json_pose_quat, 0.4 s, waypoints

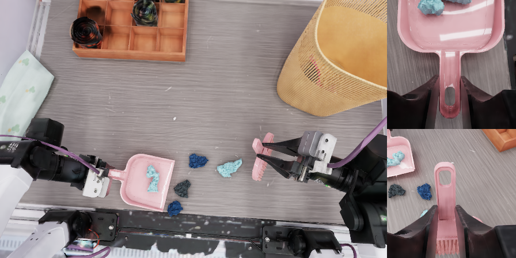R 224 -150 215, 32 91 -26, 94 -33 1, 22. L 147 220 83, -8 -72 -69, -99 15 -4, 25. Camera 161 -1 751, 18 1 -98, 7 -100 0
{"right": {"position": [0.224, -0.150, 0.215], "rotation": [0.351, -0.645, -0.461, -0.498], "gripper": 0.022}, "left": {"position": [0.147, 0.220, 0.083], "rotation": [0.284, 0.592, -0.704, 0.269], "gripper": 0.025}}

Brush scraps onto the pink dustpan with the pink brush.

{"right": {"position": [0.265, -0.145, 0.207], "rotation": [0.352, -0.632, -0.418, -0.549], "gripper": 0.000}, "left": {"position": [0.184, 0.212, 0.099], "rotation": [0.300, 0.615, -0.677, 0.271], "gripper": 0.000}}
